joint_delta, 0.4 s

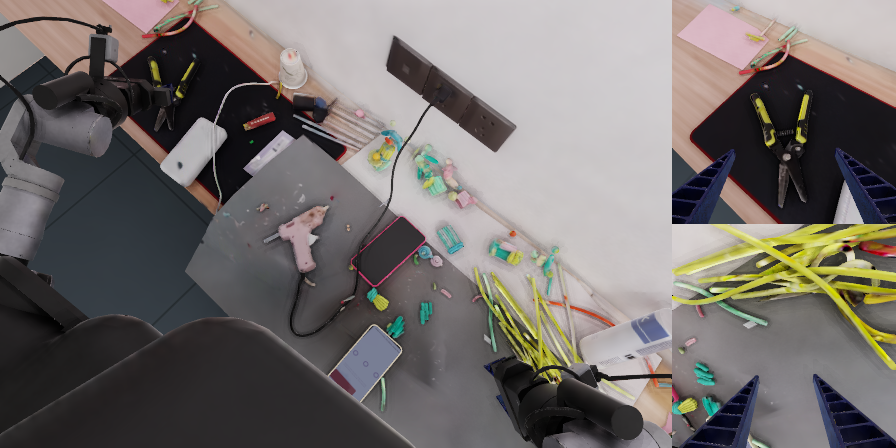R joints -18 -72 31 -121 -64 64 -15, 297 -261 58, 22 18 -96, -49 -83 -26, 56. L joints 8 39 29 -92 33 45 78, 370 630 95, 68 40 -62, 50 -86 0, 103. Camera 158 -19 847, 25 18 -95, 59 -81 0

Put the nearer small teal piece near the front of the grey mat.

R276651697518530606602501 L500500500500500500500501
